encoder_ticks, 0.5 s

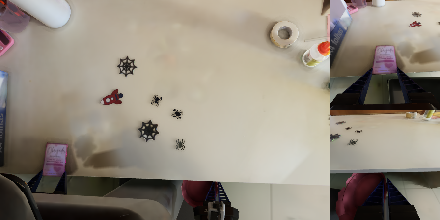R joints 47 -27 39 -80 -42 -47 -114, 24 -235 -48, 85 1 -53, 1 -100 0, 11. L joints 72 15 -12 -112 -17 -19 70, 46 251 21, 77 -3 -63, -4 -100 0, 70. Camera 176 -210 842, 7 15 -99, 1 -99 -15
2585,1741,2494,1140,1575,1514,746,11,2870,2215,1909,771,1854,1837,2844,70

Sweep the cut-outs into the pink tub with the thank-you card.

2585,1741,2494,1140,1575,1514,746,0,2796,2303,1855,544,1874,2216,2802,30
